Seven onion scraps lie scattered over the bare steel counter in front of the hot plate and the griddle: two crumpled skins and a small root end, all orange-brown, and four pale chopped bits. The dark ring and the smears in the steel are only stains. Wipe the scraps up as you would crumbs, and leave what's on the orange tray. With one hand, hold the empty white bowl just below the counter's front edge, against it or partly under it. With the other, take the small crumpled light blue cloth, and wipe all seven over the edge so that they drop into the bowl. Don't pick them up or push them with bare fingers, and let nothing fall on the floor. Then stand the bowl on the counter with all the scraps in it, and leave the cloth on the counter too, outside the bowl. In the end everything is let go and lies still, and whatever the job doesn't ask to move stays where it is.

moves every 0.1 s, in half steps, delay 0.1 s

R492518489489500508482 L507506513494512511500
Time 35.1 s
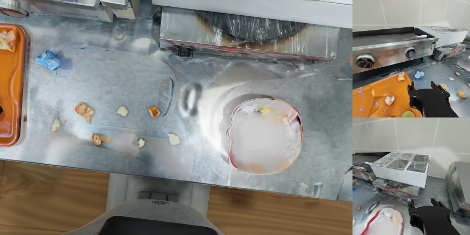C593 R614634253479557579596499527064e611619152 L402662255541557571586501449063e403643173

R486536476477500517482 L515512527491522520500
R484542471474500518489 L518512533491528525500
R483540472472502517500 L517514532489528524500
R483542472472502517500 L517512532490530522500
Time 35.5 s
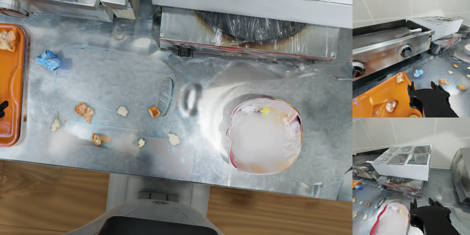C593 R611641248472566570596514525046e612616153 L405665260543567560577508436063e398640179

R485540473473502515500 L517512532490530522500
R483540472472504514500 L517512532488530521500e466462554
R483538472472502514500 L517512532489532519500e468458558
R484540471472502514500 L516510534492532518500
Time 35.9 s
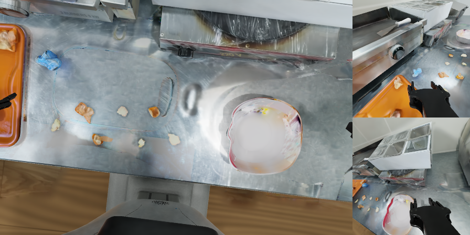C593 R608650243465575556594530517046e615612156 L409669266544578544559512420063e391633191

R485540473471504511500 L516510534490532518500
R485540473471504511500 L517510532490532515500
R486540472471504511500 L517510535490534515500
R486540472470506509500 L517510535491534513500
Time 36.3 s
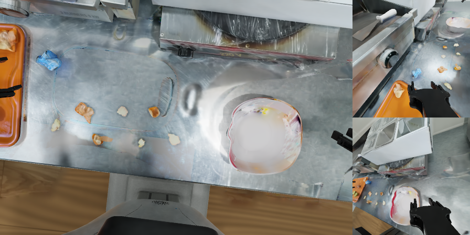C593 R604659236459582540591542507046e616610160 L412672273543586528537512408063e389626206

R485538473470506509500 L517508535491534513500
R493522484484502505500 L510504519493518508500
R493518487486502504500 L510500519495516504500e508468539
R491524484482504504500 L508508518493522505500e514460549
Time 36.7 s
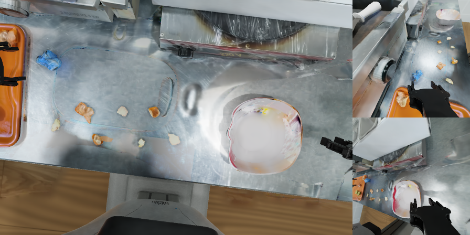C593 R601666232456585527588547496046e617609164 L415674278541590514517507402063e391618219

R491526484482504504500 L512502525494520506500
R496514491489502503500 L507500516498510504500
R495512493490500501500 L507500513499510502500
R495512493490502501500 L504504509496512503500
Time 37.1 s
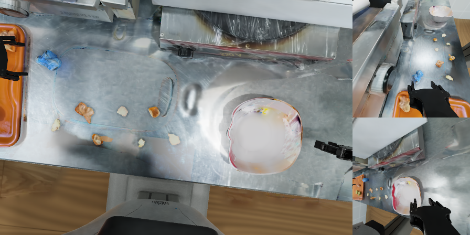C593 R600670229454587519587548489046e618610167 L417675281540592506505504400063e394613227

R496512491490502501500 L507500513496510503500
R496512491492502502500 L505500512496508503500
R497510494495500502500 L503500511499508502500
R497508494495502502500 L504500509499506502500
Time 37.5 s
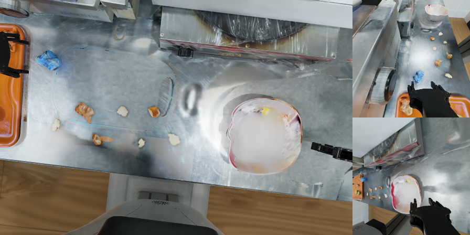C593 R599672227453587514586549485046e618610169 L418676282539592500498501400063e398609233

R496508495493502501500 L502500508499506502500
R496510495493500501500 L504500509499508502500
R497506496 L501500507
R499502497 L502498505
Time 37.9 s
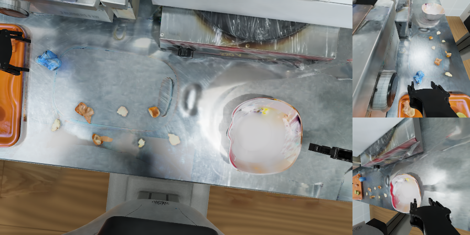C593 R599673227453588511586548482046e618610171 L418676284538593497493500400063e401606236

hold
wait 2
R489524503 L505528503
R480546507499496502500 L511556501499500497500
R481542505 L511556497
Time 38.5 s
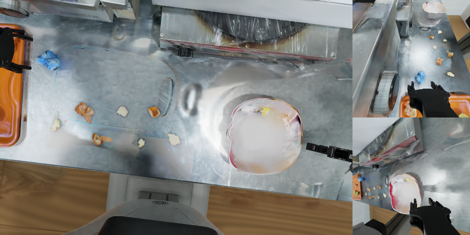C593 R597677227453588510586548483046e617612171 L419679285538592498492501400063e402607237

R484534509 L514546496497500496500
R483532506 L519540499500500496500
R484526505 L518534496500500496500
R487522502 L514528496
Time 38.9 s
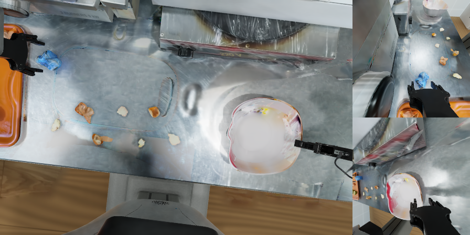C593 R594684228452587509586549484046e616616172 L422689284540592497492500400063e404611237

R493514501 L510518499
R493512501 L508516498
R495510502 L506516497499500497500
R495510502 L506516497e509502505
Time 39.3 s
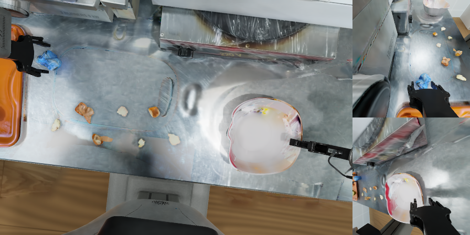C593 R592687228452587509586549484046e615618172 L424692284541591497492501400063e405614237

R496508500 L507512499
R496508500 L509510500
R497508501 L507510499
R497508501 L505510498
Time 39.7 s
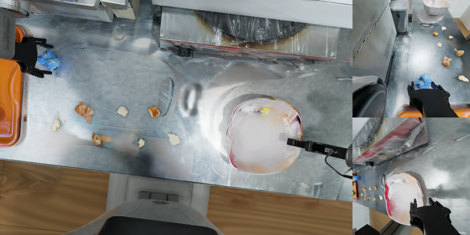C593 R591689228452587509586549483046e615619172 L425695284542591497492500400063e406615237

R497506501 L504510497
R497504501 L501506498
L501504498
hold
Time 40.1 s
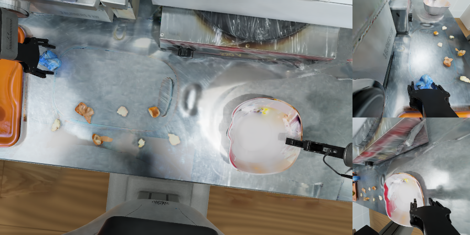C593 R591689228452587509586549483046e614620172 L425696284542591497492500400063e406615237

hold
hold
R500500500500500500460 L501502498498500499460
R500500500500500500460 L501502498498500499460
R500500500500500500468 L501498503500500500460
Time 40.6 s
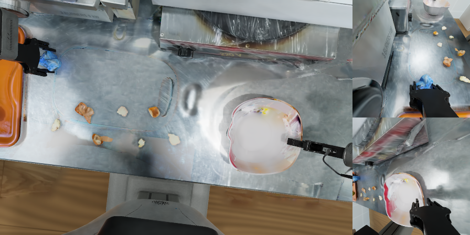C593 R591690228452587509586549483023e614620172 L425696284542591497492500400045e407615238

R500500500500500500487 L499498502500500500462
L500500500500500500463
L500500500500500500463
L498500499500500500463
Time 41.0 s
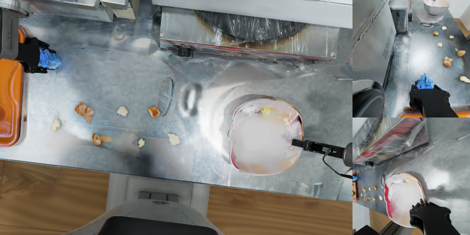C593 R591689229452587509586549484004e614620172 L426696284542591497492500400038e407615238

hold
hold
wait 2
R498476478501500503497 L505478491
R494454458501502507497 L510456485
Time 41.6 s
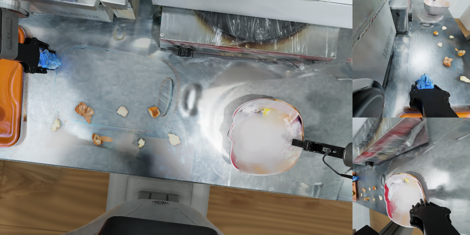C593 R591689228452587509586549484004e614620170 L426695284542591497492500400038e406615237

R489464441502502505497 L518462480
R489486432501502503497 L521476478500502500490
R488496427 L528482474500504500490
R491496454499504502497 L520490481
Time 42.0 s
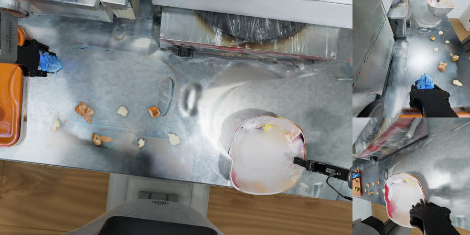C593 R590684215450586510584551483004e613618159 L429688280541591497492500400038e402619232

R488496455 L525494480498504499490
R488494443504504502497 L537492475498506499490
R486496430 L545492472501508498490
R488496455 L529496480
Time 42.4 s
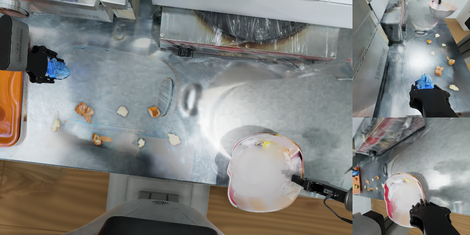C593 R588684203451586511584551481004e609617147 L435686276541591495488500401038e401622229

R487496457499504502497 L531500476498504499490
R486494442 L541500470500506500490
R484496430501504503497 L551500466500510500490
R488496455 L532502474498506499490
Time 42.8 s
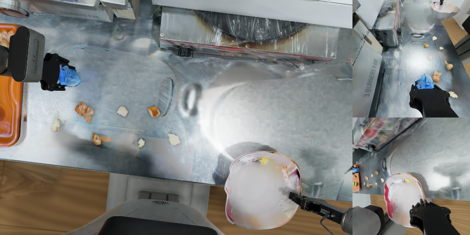C593 R587684192451586512584550480004e603615136 L443685271541591494484501401038e402626227

R488496455 L533502477498506499490
R487494445502502501497 L541502470500506500490
R484496430499506502497 L551502466500508500490e501510494
R487496457 L534502475e496500495
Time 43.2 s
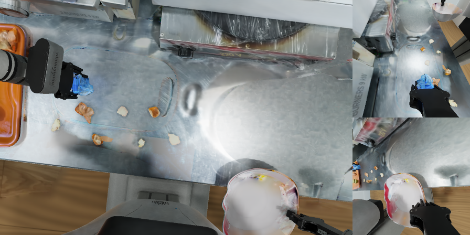C593 R585684180451586513584550478004e596613127 L451686265540591492480500402038e404629226

R487496457 L532498479500506500490
R488494443504502502497 L540500474500506500490
R486496430501506503497 L551500466500508500490
R490496456499506502497 L533500477
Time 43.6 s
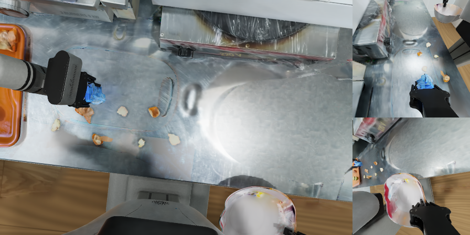C593 R583684168451586514583551478004e587610120 L458686260540591490476500403038e405630226

R488506459 L536500476500508500490
R485516448502504501497 L547500469500508500490
R483518440501506503497 L555500466501510498490e512504507
R481538469 L551500469500508500490e511500509
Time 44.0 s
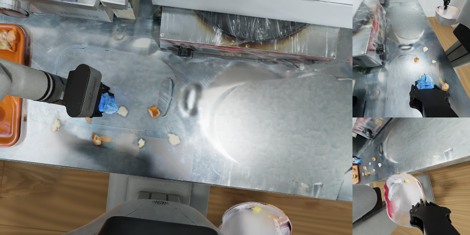C593 R581686157451586515583551476004e579609116 L467686254539591488471500404038e408633226

R478558495 L552498467500508500490
R479562509 L554498468501510498490
R481564510 L554498468501510498490
R481564510 L554498468500508500490
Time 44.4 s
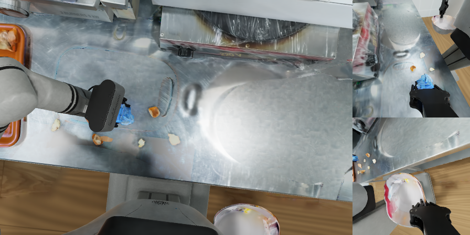C593 R577698154451586515582551475004e574615116 L477686247538591486466500406038e412634228

R483558511 L550498468500508500490
R490536510 L531498481501506498490
R491528509 L525500484501506498490
R492530507 L527500485
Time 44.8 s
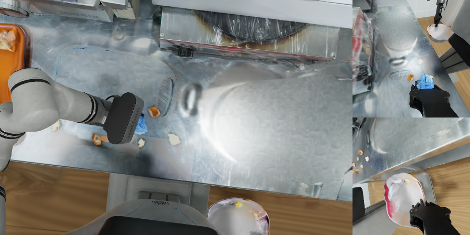C593 R575709154451586515582551475004e572621118 L485686242538591484462500408038e417636229

R491528509 L529498484500504500490e514496512
R492522510 L523498487e509494512
R493518508 L516498491500504500490
R494514506 L513498493
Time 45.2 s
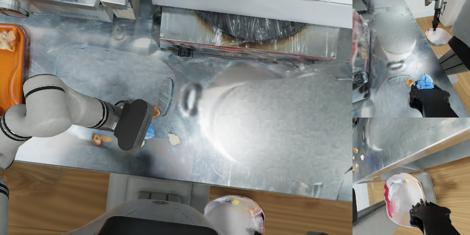C593 R573714155451586515582551475004e571623119 L489686239537591483460499408038e419635231

R494510506 L515498494
R496508507 L513498493501502498490
R496508507 L512498495
R496508507 L510500494
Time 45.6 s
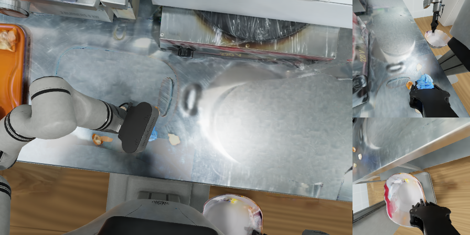C593 R573717155451586515582551475004e571625120 L491686238537591483459500409038e420636231

R496508507 L510500494
R496506507 L509498496
R496502507 L507498499
R499498506 L504498500
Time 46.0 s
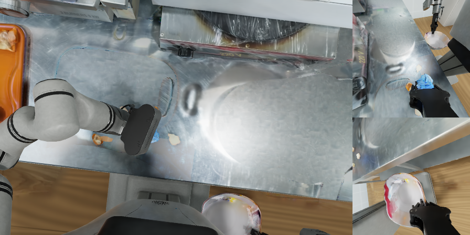C593 R572718155451586515582551475004e570626120 L492686237537591483459500409038e421636231

R499498506
R499498506
R500498504
hold
hold
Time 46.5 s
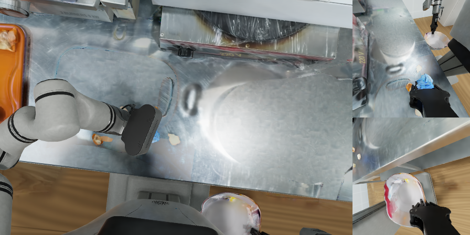C593 R572718155451586515582552475004e570626120 L493686237537591483458500409038e422636231

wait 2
R483502523497500496497 L514526492
R467504543497500494497 L528552483
R455504553 L521552482
R460502548 L515538490
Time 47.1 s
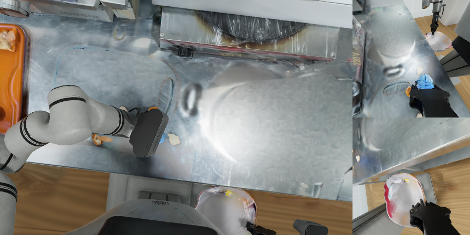C593 R568719161453587514583549474004e568627120 L496692235537591483458500409038e423639229

R476500528 L506520497
R479502525 L502514496
R477502529 L502516496
R473500536 L503518495
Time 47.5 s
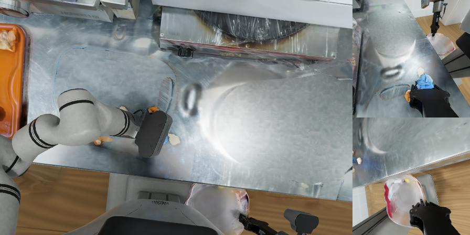C593 R562719168453587514583549473004e565630122 L498696234537591483458500409038e424641227

R487500520 L501512498
R488500514 L495508497
R487502516 L492508498
R485500519 L492508498
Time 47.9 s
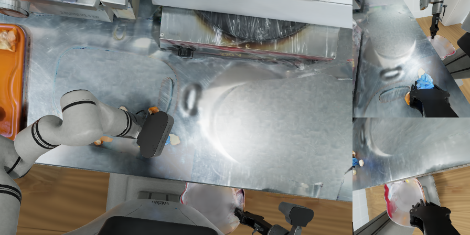C593 R559719172453587514583549474004e564632123 L499697234538591483458501409038e424642227

R488500514 L492508498
R490500510 L492508498
R492500510 L492508498
R492500510 L492508498
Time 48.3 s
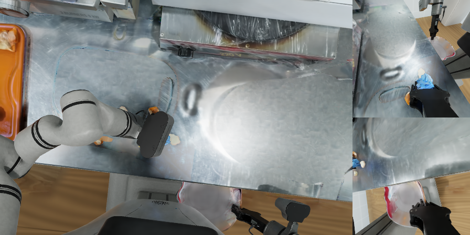C593 R557719174453587514583549474004e564633124 L499697234539591483458501409038e424642227

R491500511 L492508498
R491500511 L492508498
R493500508 L492508498
R496500503 L492508498
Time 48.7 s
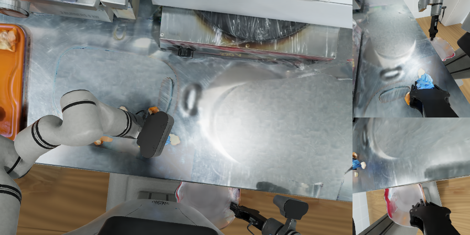C593 R556719176453587514583549474004e563634124 L499697234539591483458501409037e425642227

L492508498
L492508498
L492508498
L492508498
L492508498
L492508498
L492508498
L492508498
L492508498
L492508498
L492508498
L492508498
L519506486
L547502473
L534502475
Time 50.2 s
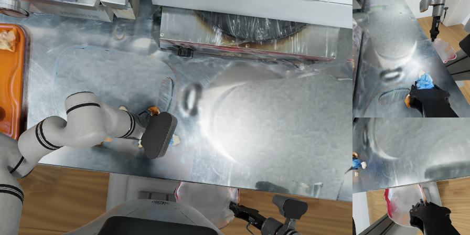C593 R555719176453587514583549474004e563634124 L503697233538591484460501409037e427642227

L535504478499506502490
L550504475501506503490
L547502473501506503490e535484524
L538502477499520502490e529472534
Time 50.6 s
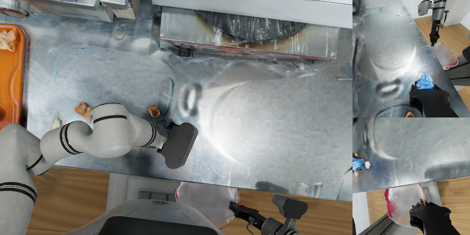C593 R555719176453587514583549474004e563634124 L513697228537591482457500410037e436642229

L536504481500534500490
L539502476500536500490
L538502468499536502490
L534502468501538503490e554458530
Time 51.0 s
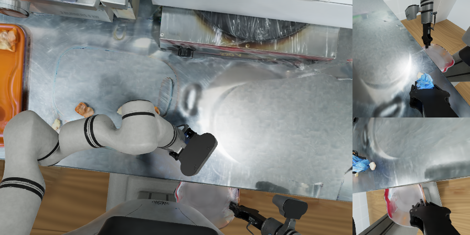C593 R555719176453587514583549474004e563634124 L521697223533591475437501422037e445636235

L531502469501538503490e553454529
L523502474501536503490
L523502471499536502490
L520502468499536502490
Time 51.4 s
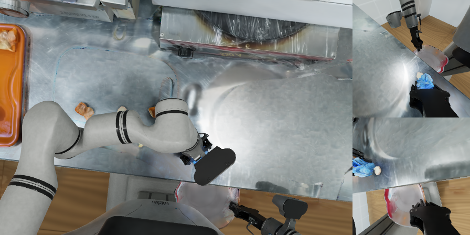C593 R555719176453587514583549474004e563634124 L528697217524591467418501442037e456629239

L517502466499536502490e554462502
L519502449499528502490e546468500
L521502441501516503490
L518504446500512500490
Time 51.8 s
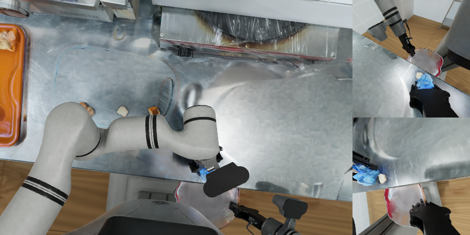C593 R555719176453587514583549474004e563634124 L533697209516591462408500461037e466623238

L516504447
L519502440499500502490e523484495
L512502457e519474503
L511502460492502498490
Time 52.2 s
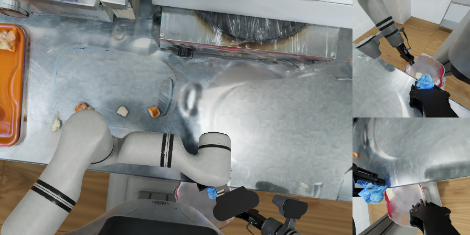C593 R555719176453587514583549474004e563634124 L537697197515591461407500464037e472622236

L519498449483500493490
L512500457487500495490
L501474489e502468517
L495446509e500444530
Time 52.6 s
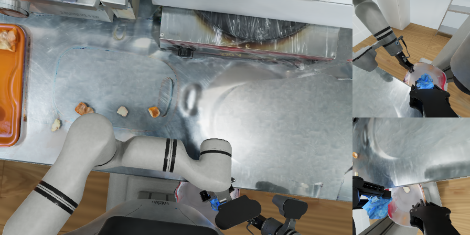C593 R555719176453587514583549474004e563634124 L539696189517587454406500465037e473622235

L490450543506496501490
L480472562511494504490
L473480570513494505490
L482484545509496505490
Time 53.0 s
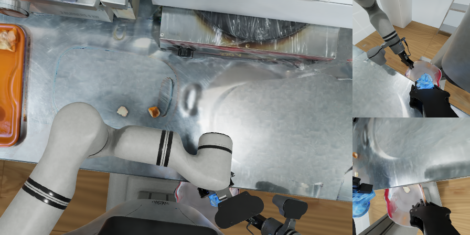C593 R555719176453587514583549474004e563634124 L536688197517589459407500462037e470613241

L479492543505490503490e475474520
L468494553504482502490e453480527
L462496568505476503490
L477498542504486502490
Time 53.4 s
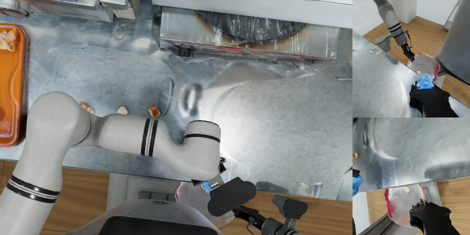C593 R555719176453587514583549474004e563634124 L531686207518592464411500454037e464609245

L473500540502486501490
L463500550502478501490
L457502565502474501490
L474502538500486500490
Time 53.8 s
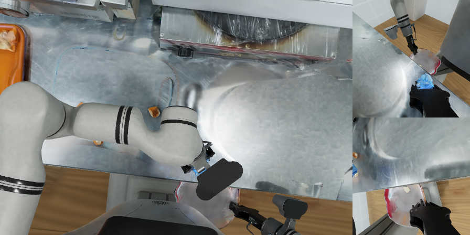C593 R555719176453587514583549474004e563634124 L525685216522592469418500442037e454608249

L470502538500488500490
L458500548500486500490
L451502560501482503490
L468500537499488502490
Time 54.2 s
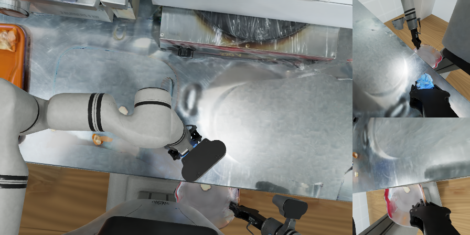C593 R555719176453587514583549474004e563634124 L518686226525593472425500434037e444608250

L467500534498492499490e461510497
L455498544498492499490e450512495
L445502554500488500490
L464502537500492500490
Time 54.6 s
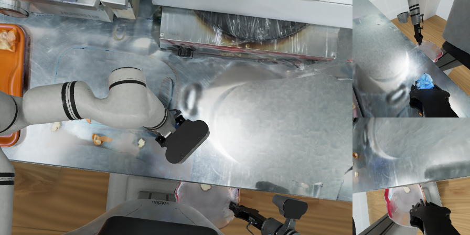C593 R555719176453587514583549474004e563634124 L510686234527592473429501430037e436609250

L461502533497496501490
L453498540498496499490
L442500550499492502490
L462500532
